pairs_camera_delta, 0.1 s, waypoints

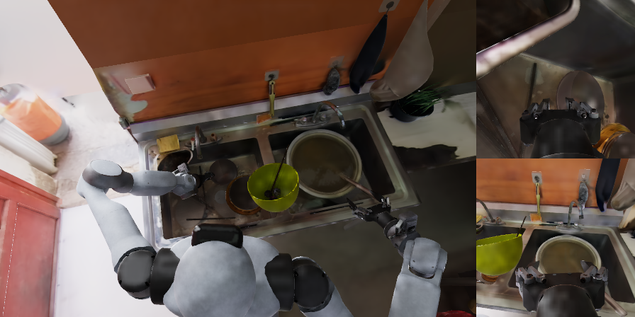R 436 132 1027, -25 -47 85, 95 -30 11, 90. L -139 91 1460, 32 -6 94, 83 -45 -31, 35. Camera 1409, -1 -41 -91

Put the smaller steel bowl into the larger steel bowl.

L: position x=+1 y=+0 z=-1 rotation rx=+0.3 ry=+0.4 rz=-0.1 grip=-35
